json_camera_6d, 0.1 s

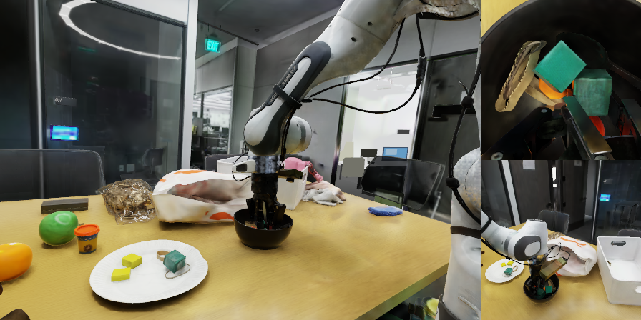R 69 204 680, 1 100 2, 62 1 -79, 35. Camera 320, 7 -99 -13
{"arm": {"position": [0.069, 0.204, 0.680], "rotation": [0.788, -0.023, 0.616, 0.616, 0.010, -0.788], "gripper": 0.035}}

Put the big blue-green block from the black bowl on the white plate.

{"arm": {"position": [0.071, 0.188, 0.672], "rotation": [0.797, -0.023, 0.603, 0.603, -0.002, -0.797], "gripper": 0.000}}
